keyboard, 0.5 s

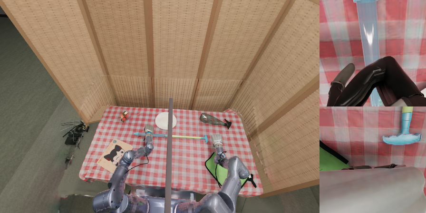R 478 1182 532, 0 100 0, 8 0 100, 0, tips -2 98 101, -19 105 136, -26 79 95, -37 81 73, -56 79 71. L -76 1206 630, 9 100 -2, 15 0 99, 60, tips 16 82 127, 31 135 140, 29 79 81, 42 79 68, 57 78 57. Camera 1232, 1 79 62, 100 -1 0

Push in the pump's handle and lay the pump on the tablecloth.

L> d1 f9 x2
